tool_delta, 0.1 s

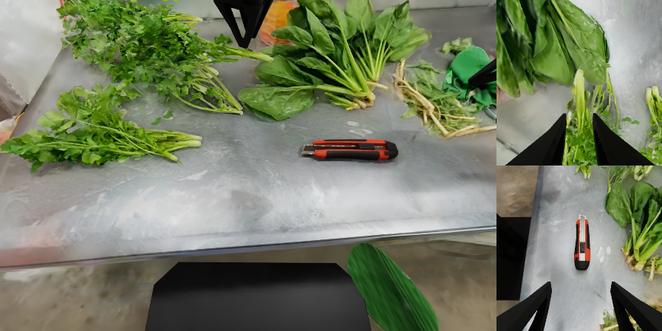R 295 188 205, -75 67 0, 1 0 100, 62. L -2 197 353, 0 100 1, -44 1 -90, 27. Base. Camera 318, 0 86 50, 100 0 0

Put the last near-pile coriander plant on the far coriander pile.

R500500500500500500501 L499502508499500500499 B500500500
